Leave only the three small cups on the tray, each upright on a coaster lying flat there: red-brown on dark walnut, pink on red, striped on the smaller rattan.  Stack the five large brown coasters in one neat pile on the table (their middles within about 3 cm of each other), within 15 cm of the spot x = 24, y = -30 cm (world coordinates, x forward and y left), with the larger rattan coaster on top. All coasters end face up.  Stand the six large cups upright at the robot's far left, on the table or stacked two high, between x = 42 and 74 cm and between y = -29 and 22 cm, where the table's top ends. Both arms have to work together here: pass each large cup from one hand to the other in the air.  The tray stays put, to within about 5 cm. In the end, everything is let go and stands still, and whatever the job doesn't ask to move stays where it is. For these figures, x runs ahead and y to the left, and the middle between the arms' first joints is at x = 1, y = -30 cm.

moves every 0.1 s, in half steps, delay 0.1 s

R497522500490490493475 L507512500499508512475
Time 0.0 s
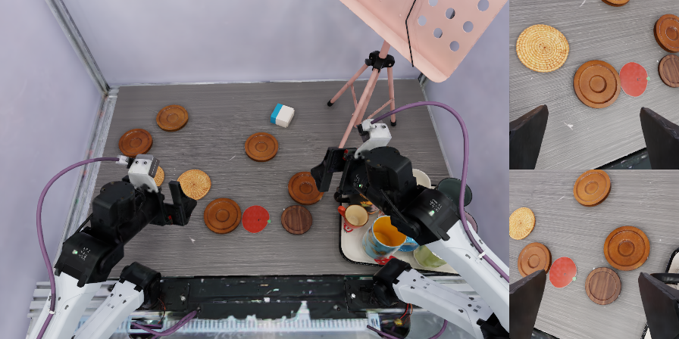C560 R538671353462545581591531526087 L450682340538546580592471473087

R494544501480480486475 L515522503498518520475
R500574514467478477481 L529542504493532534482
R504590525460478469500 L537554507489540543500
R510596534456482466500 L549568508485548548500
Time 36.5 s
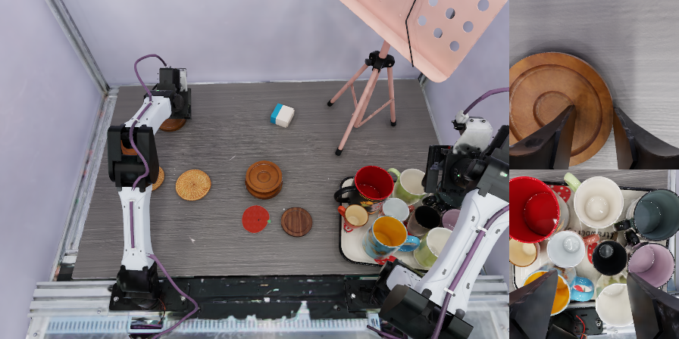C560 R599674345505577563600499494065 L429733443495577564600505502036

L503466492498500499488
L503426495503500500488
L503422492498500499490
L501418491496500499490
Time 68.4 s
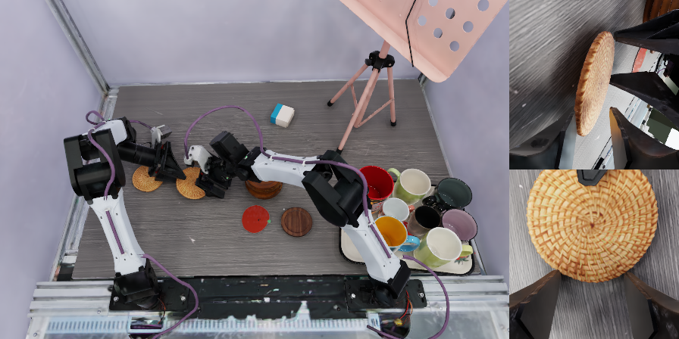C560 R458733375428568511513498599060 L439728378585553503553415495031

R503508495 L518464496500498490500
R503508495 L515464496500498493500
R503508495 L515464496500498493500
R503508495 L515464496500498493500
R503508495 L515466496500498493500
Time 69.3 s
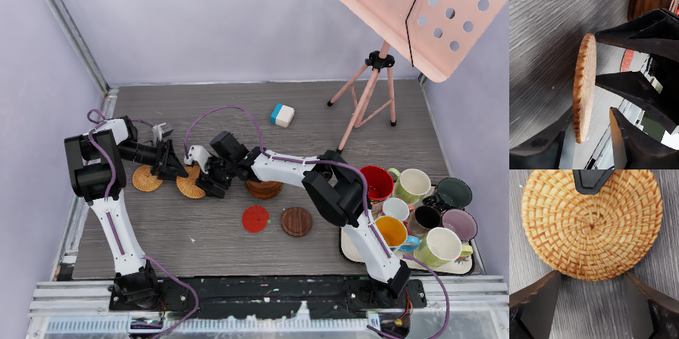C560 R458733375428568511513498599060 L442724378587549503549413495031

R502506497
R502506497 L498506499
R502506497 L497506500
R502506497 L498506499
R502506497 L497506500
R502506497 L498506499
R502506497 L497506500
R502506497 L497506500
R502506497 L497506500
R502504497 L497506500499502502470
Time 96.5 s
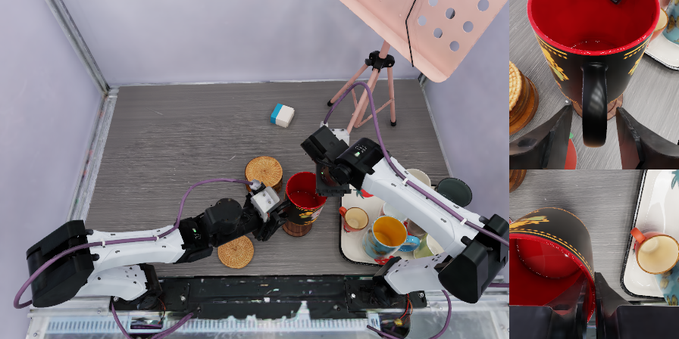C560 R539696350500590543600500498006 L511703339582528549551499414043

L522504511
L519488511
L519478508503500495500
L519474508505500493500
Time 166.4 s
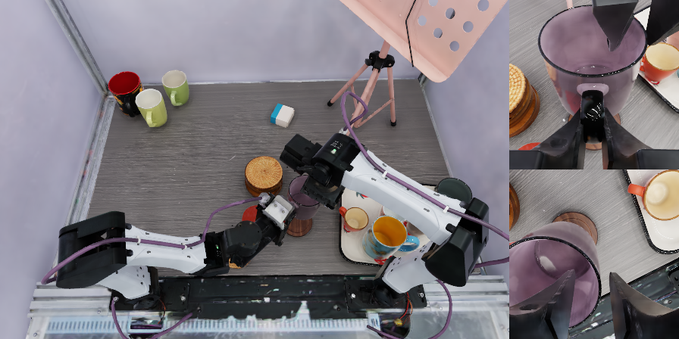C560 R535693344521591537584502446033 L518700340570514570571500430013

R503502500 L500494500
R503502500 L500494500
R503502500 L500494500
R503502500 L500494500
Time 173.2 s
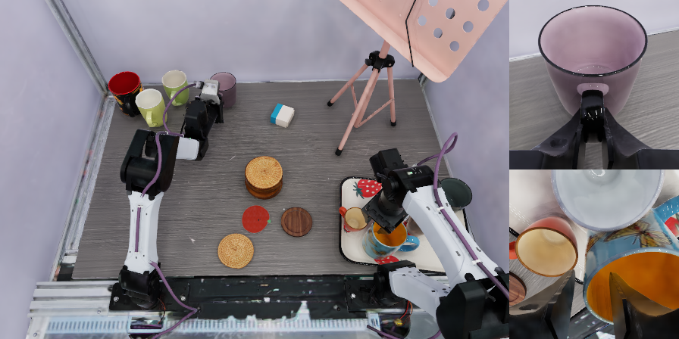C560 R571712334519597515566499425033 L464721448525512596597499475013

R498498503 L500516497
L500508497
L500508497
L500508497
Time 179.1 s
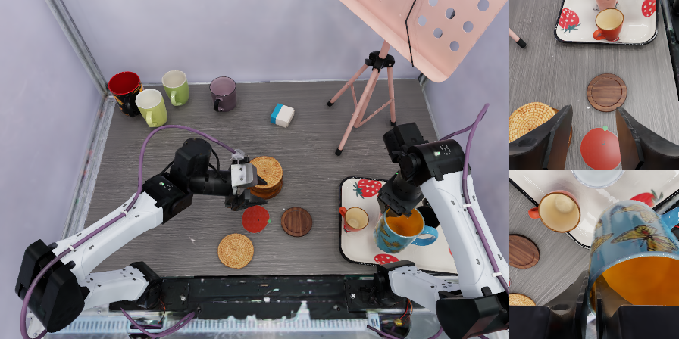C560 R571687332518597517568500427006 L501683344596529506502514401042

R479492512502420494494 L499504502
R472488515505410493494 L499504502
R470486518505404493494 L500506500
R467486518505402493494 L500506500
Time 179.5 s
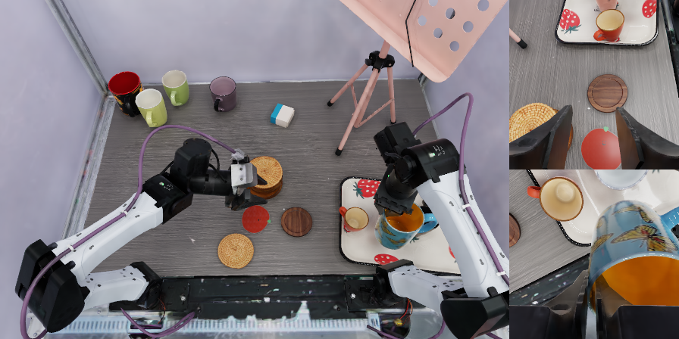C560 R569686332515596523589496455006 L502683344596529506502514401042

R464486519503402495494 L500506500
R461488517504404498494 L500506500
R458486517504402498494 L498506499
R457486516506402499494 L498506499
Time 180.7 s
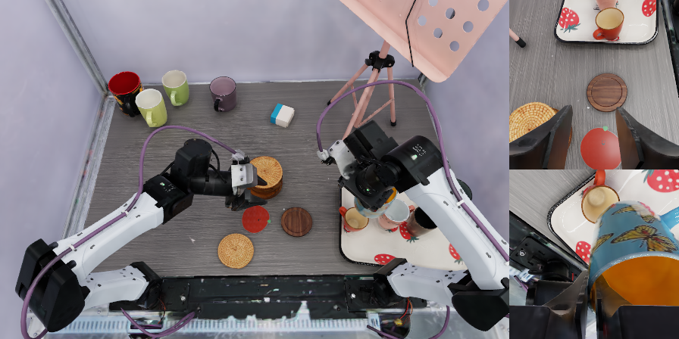C560 R557681336490596526562486577006 L501684344596529506502514401042

R439506527513398507494
R440514526513398507494
R439522523511398505494
R443530518509398504494
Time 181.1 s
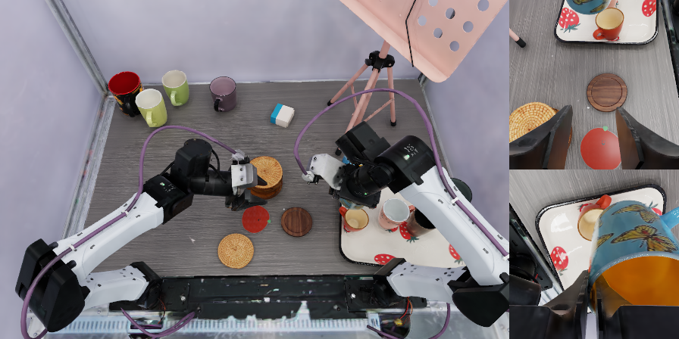C560 R552682339481596521522483596006 L501684344596529506502514401042

R444536514506398502494
R444536514506398502494
R444534514508398503494
R442534513507398505494
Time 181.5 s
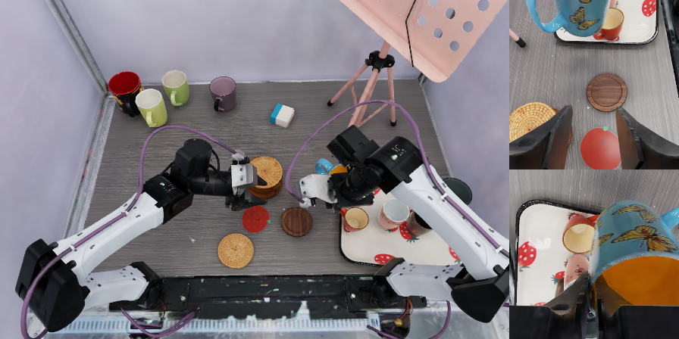C560 R548686340478597513478483596006 L501684344596529506502514401042

R443536511507398505494
R443536508504400505494
R444538507502404504494
R448534504501416506494
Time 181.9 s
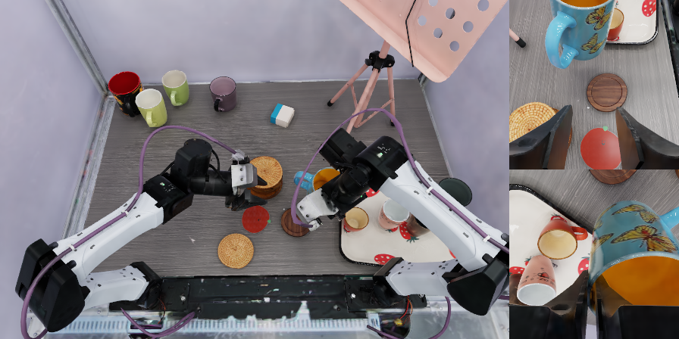C560 R543690342480598504438484577006 L501684344596529506502514401042

R453534501498426506494
R461530497497450508494
R467526494494470508494
R471520492493484510494
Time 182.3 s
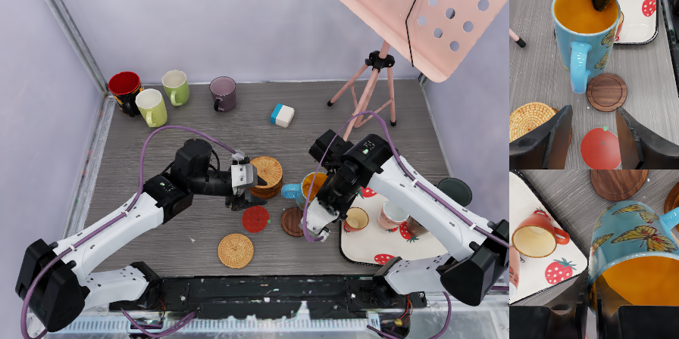C560 R540693343483599498417487554006 L501684344596529506502514401042

R476516493493492513494
R479514492493494513494
R479512492493494513494
R479512492493494513494
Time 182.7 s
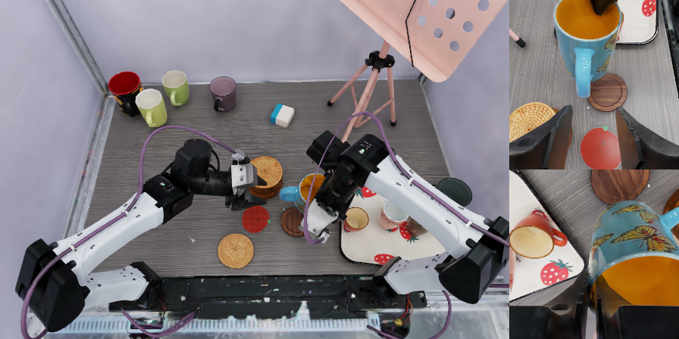C560 R539694343484599497415488551006 L501684344596529506502514401042

R480510493495496511494
R485506494496498509494
R490502497497500508494
R494500498
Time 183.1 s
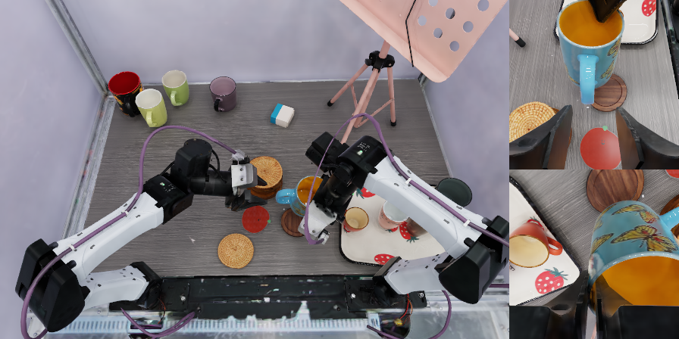C560 R537695342480598494415486550006 L501684344596529506502514401042

hold
hold
hold
R504498498
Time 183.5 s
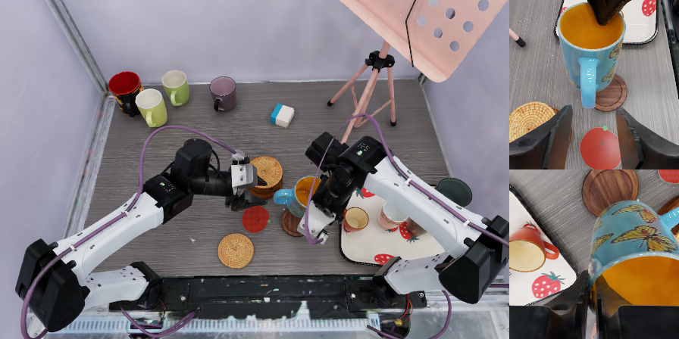C560 R536695342478597493415484550006 L501684344596529506502514401042

R503498500
R503498500
R503498500
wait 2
L518500513509502494500
L534500524517504487500
L552532534515506489500
L561570539510508493500
L560588530502506501500
L557584521498504503500
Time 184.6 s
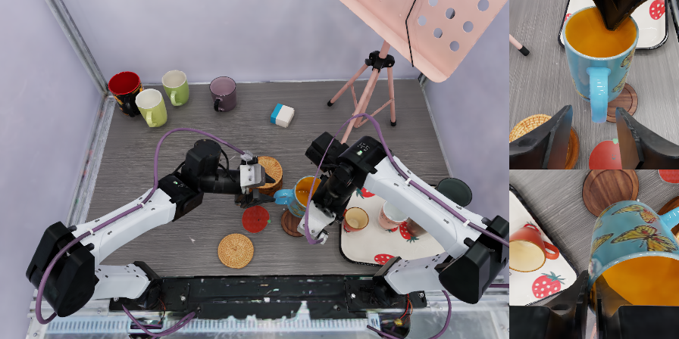C560 R536695342479597493415485550006 L507690348596527504500516401042

L547556507498504503500
L541540497498504503500
L527524497
L519508501
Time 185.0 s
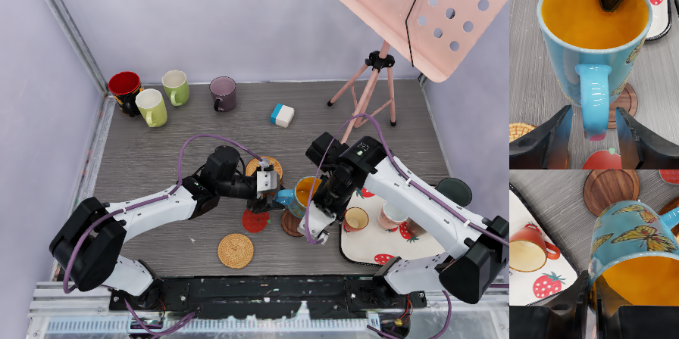C560 R536695342479597493415485550006 L513701348595532500496512401042

L513498507
L510496507
L510496507
L510498507
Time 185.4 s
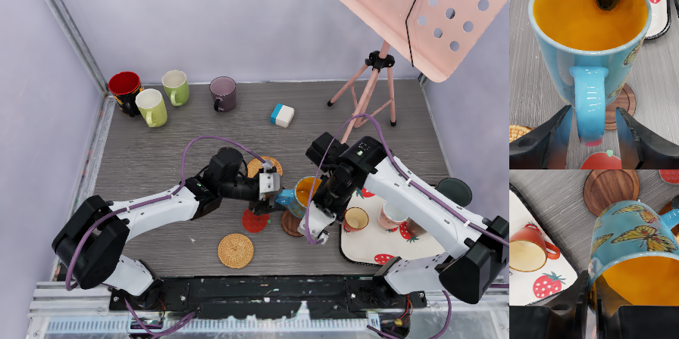C560 R536695342479597493415485550006 L514702348595532500496512401042

L508498506
L507498505
L505494503
L504492501
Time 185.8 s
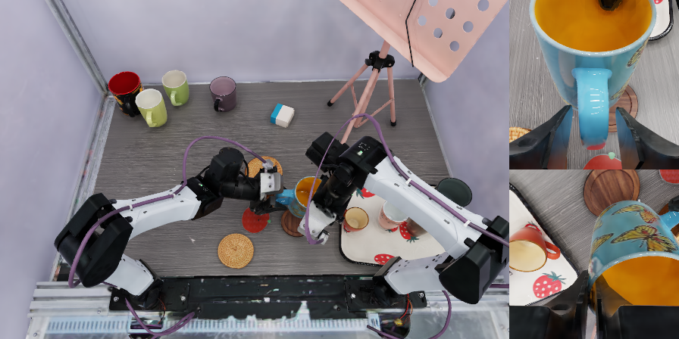C560 R536695342479597493415485550006 L515702348595531501497512401042

L502494501
L502494501
L500496503
L500496503
hold
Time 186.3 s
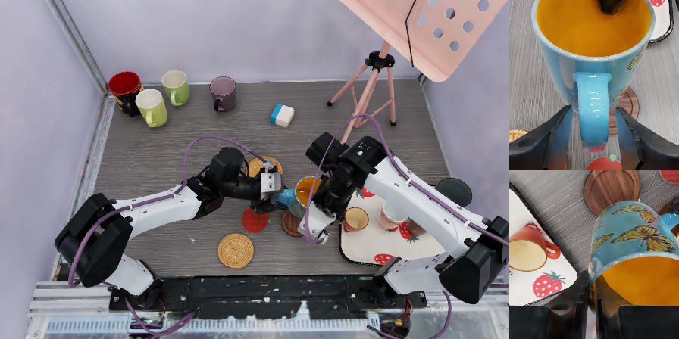C560 R536695342479598493415485550006 L515702348595531501496513401042

hold
hold
L498502499500500500460
L498502499500500500460
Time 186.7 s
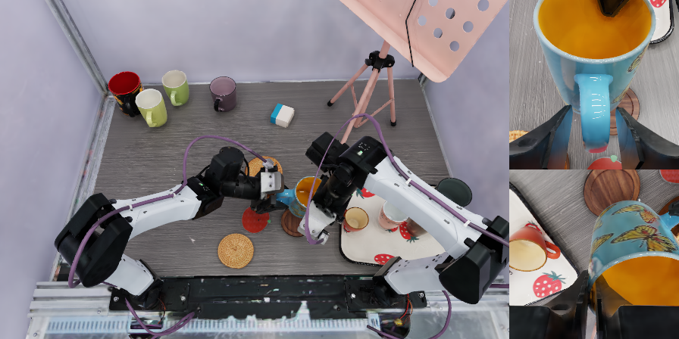C560 R536695342479598493415485550006 L516701348595531501496513401036

L498502499500500500471
L499502502500500500486
L497502500500500500486
L497502500500500500486
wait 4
R500500500500498500528
R500500500500498500528
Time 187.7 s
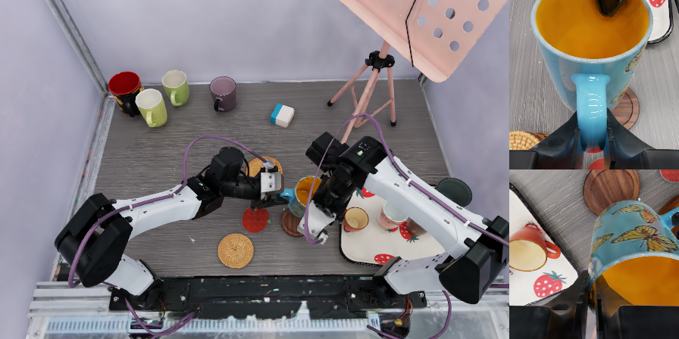C560 R536695342479598494415485550007 L516701348595531500496514401016

R500500500500498500525
R502506497 L503494500
R503510495 L504488501
R503510495 L506484502505500493490
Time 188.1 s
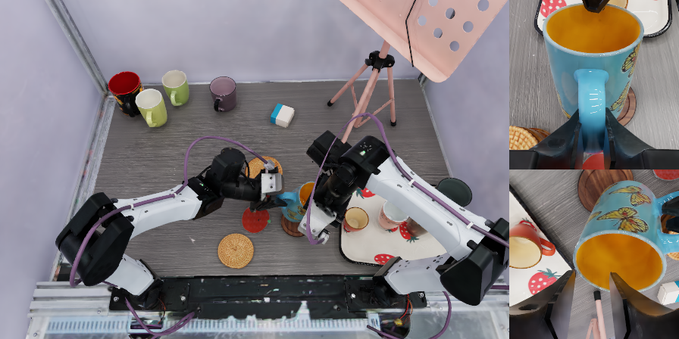C560 R535694343477597496414482549033 L515704348594533500496511401016

R503510495 L505484503505500493490
R502510497 L506484502503500495490
R503510495 L503486502
R506490495498502496500 L502488501
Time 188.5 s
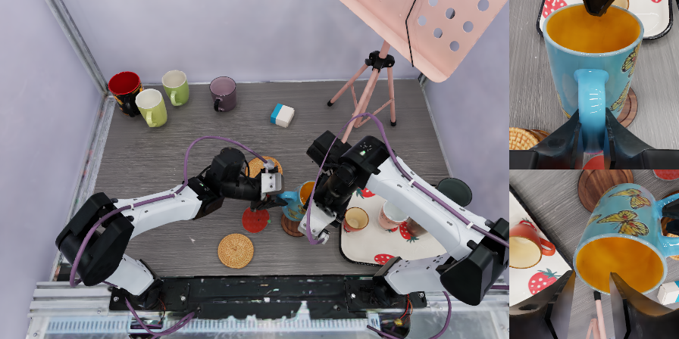C560 R535694343477597496414482549033 L515703348595532500496512401016

R509468491 L502490501
R521448488501508496500 L502490501
R533428489503514495500 L500492500
R560438491518528498500 L499494502
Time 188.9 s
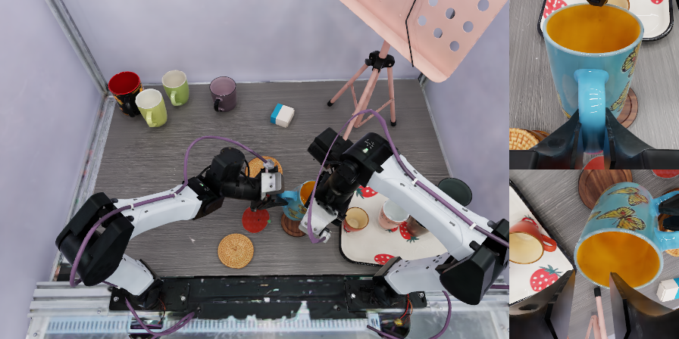C560 R536690343477597496415482549033 L515703348595532500496512401016

R582446495530538502500 L497498500500500500490
R613454487540546506500 L477498498495492504490
R630464480543550509500 L457498499493486507490
R629478481534550504500 L422494496489478509490
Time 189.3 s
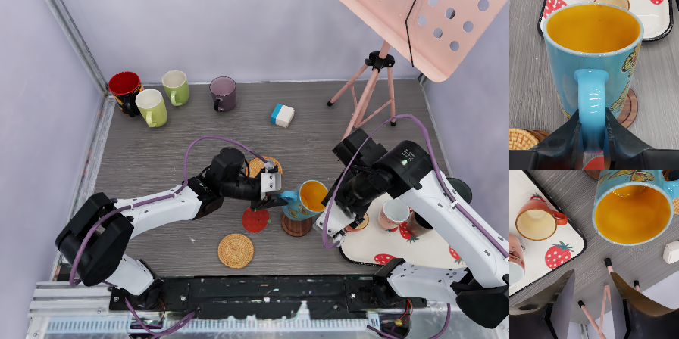C560 R547681340474595514424470558033 L515702348595532501497512401016

R623484487528548503500 L395494496485470514490
R603492500517544497500 L372490500482460514490
R589502507506538495500 L360488500481456513490
R584504513497540490500 L352480522484444508490
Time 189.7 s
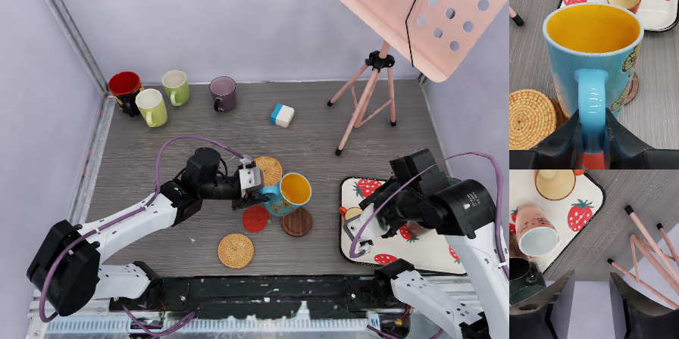C560 R566676337476590537444456570033 L501696349594532514511510401016

R586504517495544489500 L345476544488432503490
R599502524488554489500 L349474577492420497490
R612498533485564487500 L354474602496412492490
R628494547483574486500 L367482621498410489490
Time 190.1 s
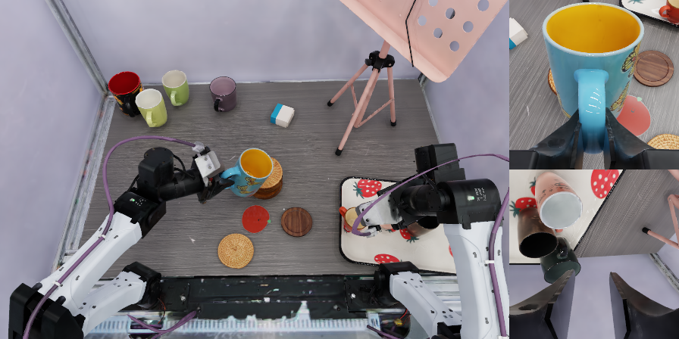C560 R583677340493593537469463587033 L475684359582526551549512414016

R635492555486578485500 L375484634502408484490
R646506565488578486500 L388486643508412481490
R651516574489578487500 L392490654511414481490
R647538576487570491500 L404504658510424483490
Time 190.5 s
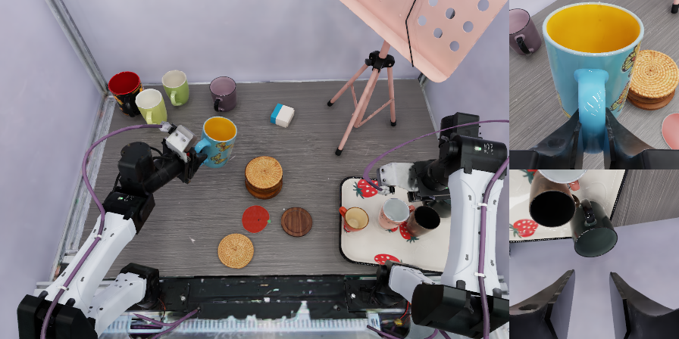C560 R601680347507597524499476597033 L461682374560521577577508437016

R639552577487564493500 L412514658512430484490
R625562569486554495500 L426518651512442487490
R617570564486548500500 L437510647514450488490
R602562553486540500500 L446500648517456490490
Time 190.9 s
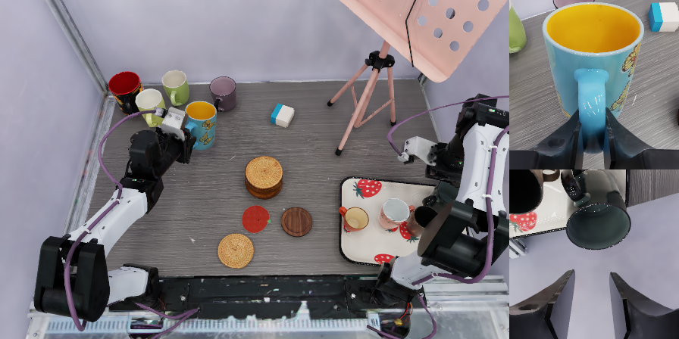C560 R620692358510599507528490595033 L450694394536524590593502462016

R591556545486536500500 L450492649520458490490
R569536534490526497500 L454494640519462491490
R553524526493520495500 L458502625515464493490
R534506514498512496500 L468502600510474497490
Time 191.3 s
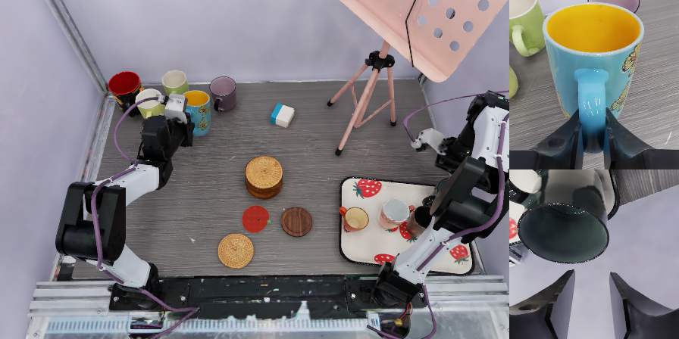C560 R633704365507600497543500590033 L446702412523525594597499477016

R523494506499506494500 L476500581508480499490
R518488503502504494500 L480486555510486500490
R514488500502504494500 L482478539510488500490
R513490499499504494500 L482472529512490501490
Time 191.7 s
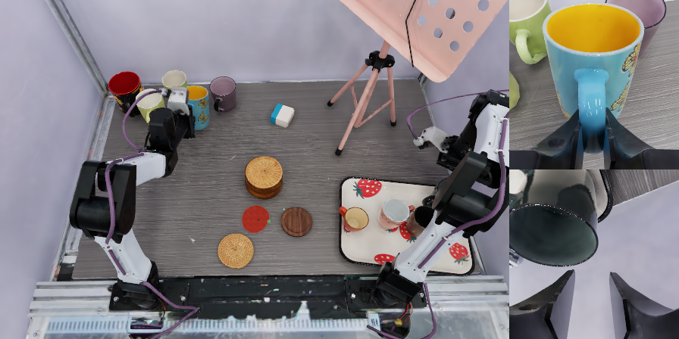C560 R635705367507600496545500589033 L444707421518526595598498482016

R513490499501504496500 L483470527512490501490
R511492498 L483472527512490501490
R508496496 L481472526512490501490
R503500495 L484474523510490500490
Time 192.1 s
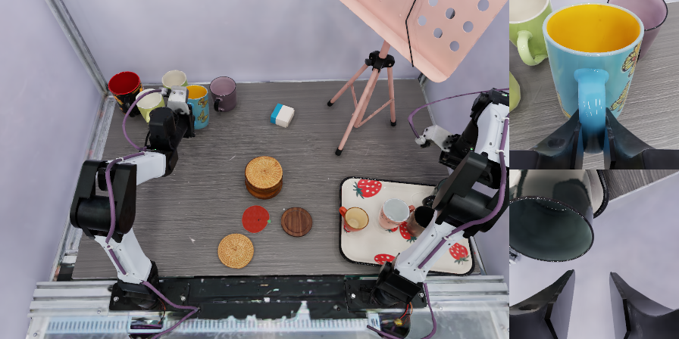C560 R636704367509600497546499589033 L444706422517525595599498483016

L487482515507494500490
L493494507
hold
L503508500
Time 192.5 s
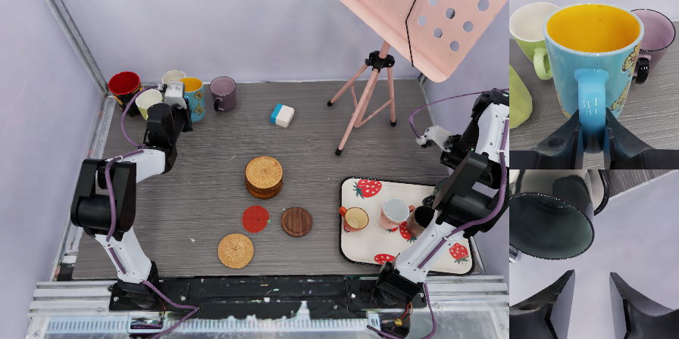C560 R636704367509600497546499589033 L442702425513521597599499487016

L504506498
L504504498
L504502498
L504502498
L504502498
L504502498
L504502498
L502502497
R510516510505498496500 L502488504511500498490
R520534520510498493500 L501476508524500497490
R520550514509498494500 L501484508528500495490
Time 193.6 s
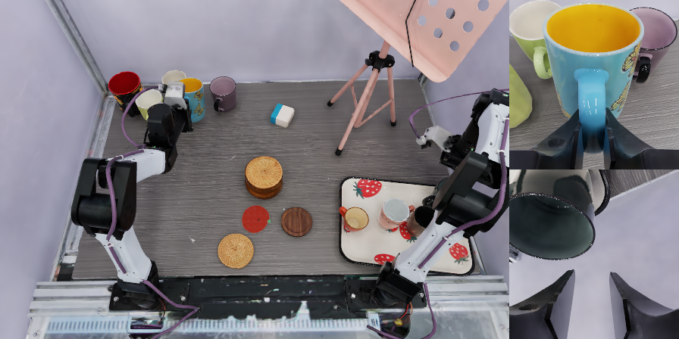C560 R637704367510599497546498589033 L442702425513520597599499487016

R514562505505498496500 L500500503528500495490
R507560500 L500524493520500497490
R505554503 L501540488516500499490
R503552500501498498500 L499540487514500498490
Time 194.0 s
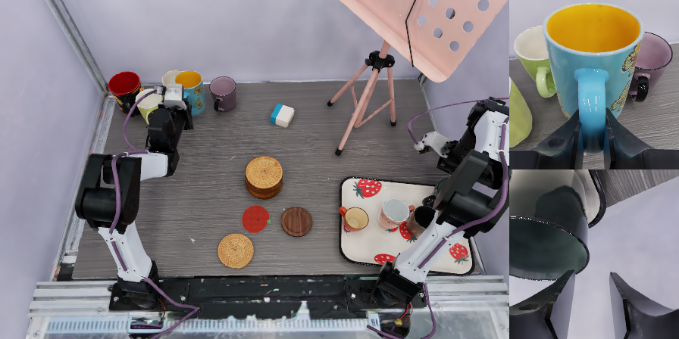C560 R638711367510599498547497588033 L442701427513507599599499487016

R500550497498498499500 L499534487517500497490
R497540493496498502500 L498532486517500497490
R495530489495498504500 L498532486517500497490
R495520489 L499538484511500498490
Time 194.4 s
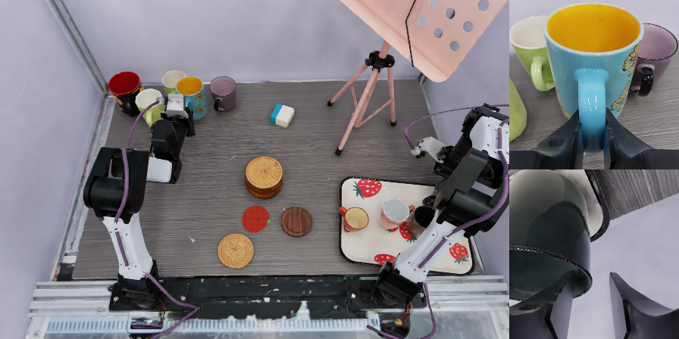C560 R638717367510599498547497588033 L442707427513502599599499487016

R496514492 L499544484508500499490
R496514492 L498546482503500500490
R496514492 L497548483498500499490
R496514492 L497548480494500501490
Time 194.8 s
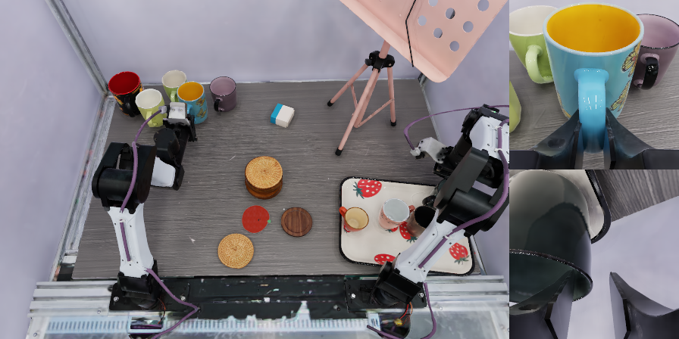C560 R638717367510599497547498588033 L442714427513499599599499487016

R496514492 L498548482492500501490
R497512493 L498538482493500500490
R498508496 L498530482
L498522482
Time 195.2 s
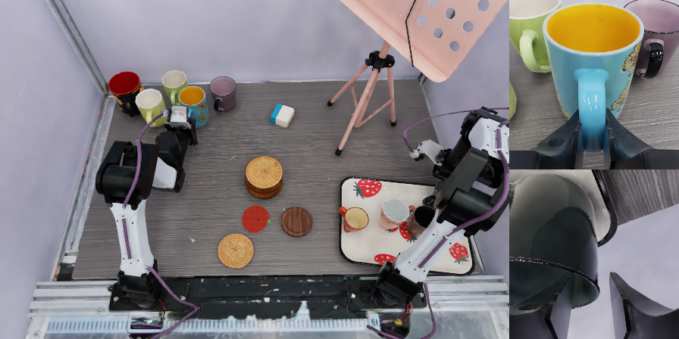C560 R637719365509600496547500588033 L442718427513501599599499487016

L498520482
L498520482
L498518486
L499510492
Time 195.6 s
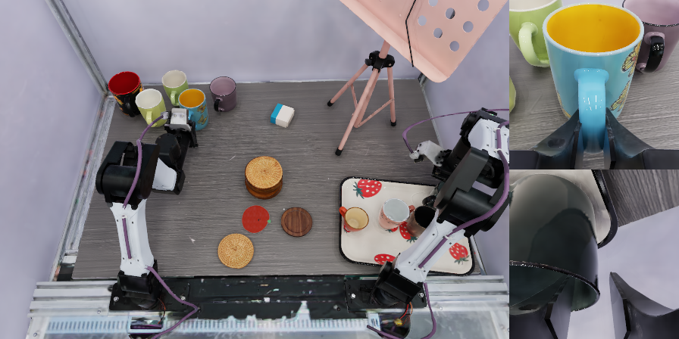C560 R637719365509600496547500589033 L442719425513502599599499487016

L501510496
L500510497
L501510498
L500508497
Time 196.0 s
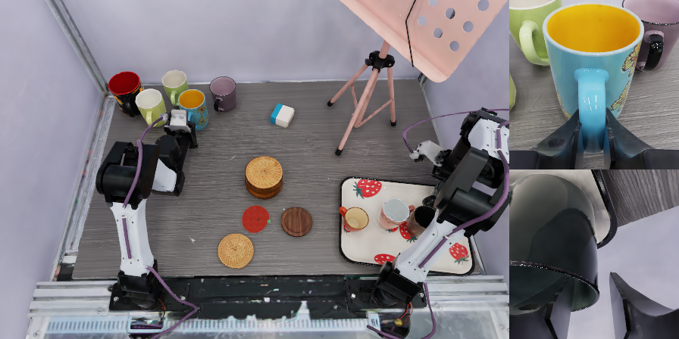C560 R637719365509600496546499589033 L442719425513501599599499487016

L500508497
L500508497
L500508497
L501508498
L501508498
L498508499
L498508499
R500496500501500498466 L498508499497500500528
R500496500501500498466 L501508498497500500528
R500496500501500498478 L501504498499500502525
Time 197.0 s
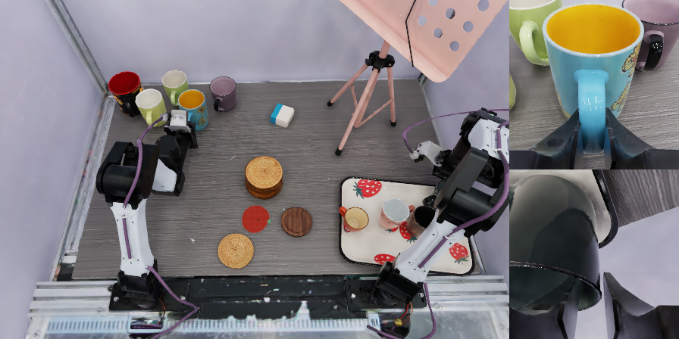C560 R637719365508600496547500588017 L442719425513500599599499487029

R503498502500498497489 L500504500499500502500
R505498503500500497489 L498496479500500500500
R505496503500500497489 L495486459502500501500
R507478505 L497492432498504503500
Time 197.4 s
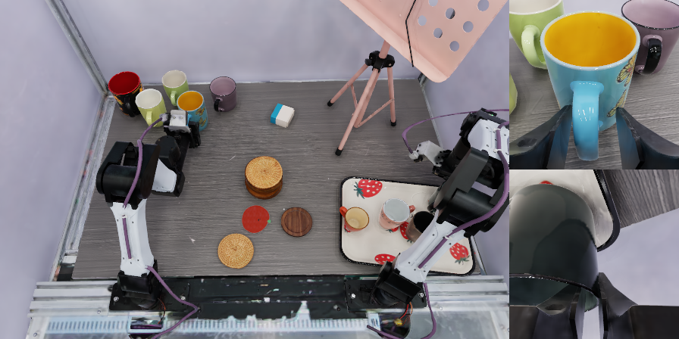C560 R637719365508600496547500588011 L441720422513501599599499487043

R507460507 L501482422498506503500
R507442507 L533472408495518507500
R505430506498500499490 L564476396489528509500
R500428497494500501490 L596480382483538513500
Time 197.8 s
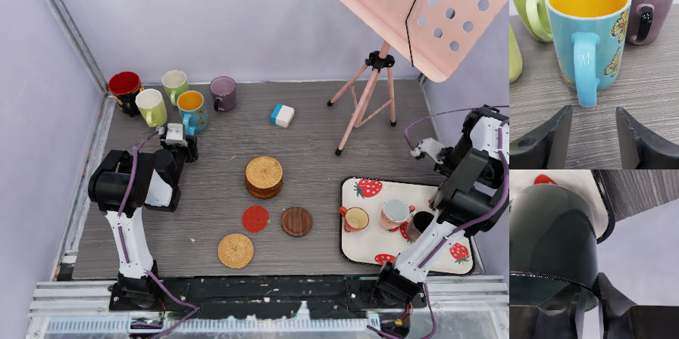C560 R637715366509600497547498588011 L442719410515504599599499485043

R492430487489500505490 L612490371478544517500
R486428475485500507490 L606500369476542520500
R482426470481500509490 L593510370473540520500
R488426479487500505490 L585516374472536522500
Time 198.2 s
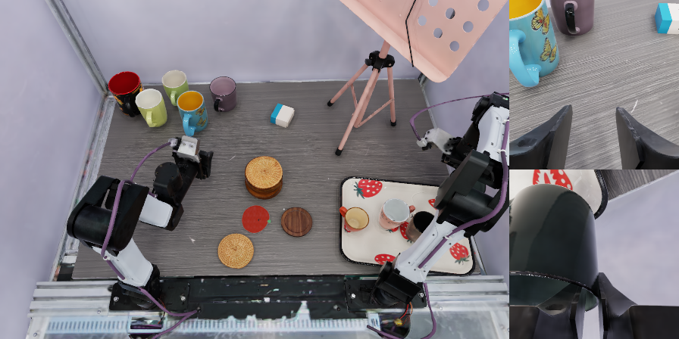C560 R638704366508600496547499588011 L460710389538508592593501462043

R496426492492500501490 L581520373471534526500
R503454502496500499490 L583514370475536529500
R509478509498500499490 L581512366476534530500
R505498503 L577504371482534529500
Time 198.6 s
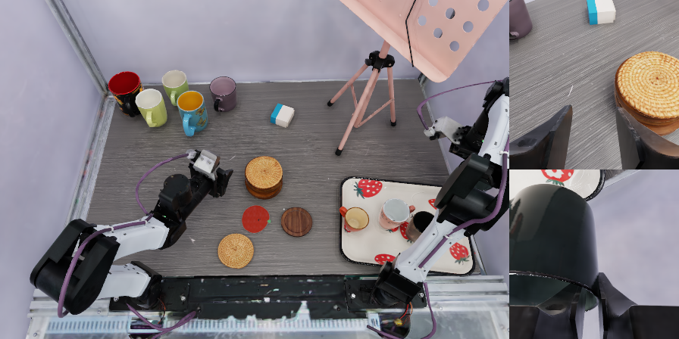C560 R638694367509600498547497588011 L475704373555512583583503444043

R503502502 L578496377486532527500
L583480387491532523500
L588458393496532519500
L586446404499530512500
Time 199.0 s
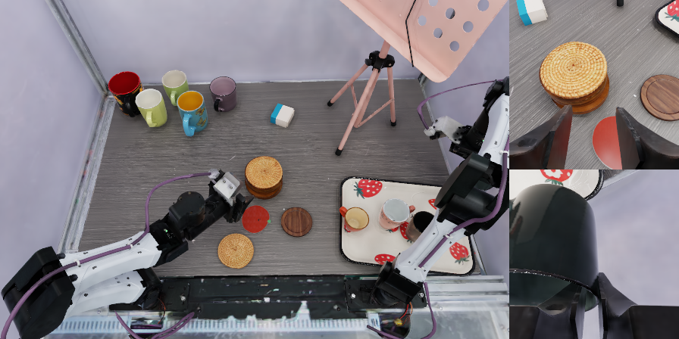C560 R638695367509600498547498588011 L491699352572517567568505426043

R500498503 L581444410500528510500
L563450432501522506500
L553452450503518502500
L529476477501508506500
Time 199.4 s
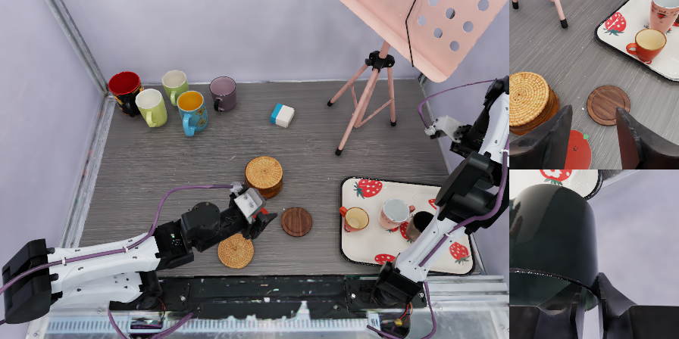C560 R638695367509600497547499588011 L505688337584515553553506415043

L516494492500502507500
L504502501499498509500
L500504503500498507500
L502502501500498507500
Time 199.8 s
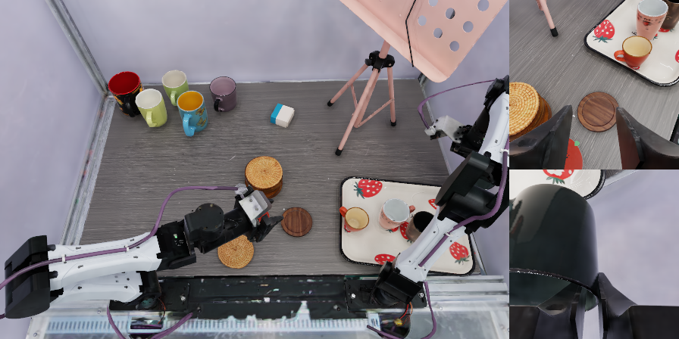C560 R638694367509600496547500588011 L508686335585514550550506414043

L502500501500498507500
L502500501500498507500
hold
hold
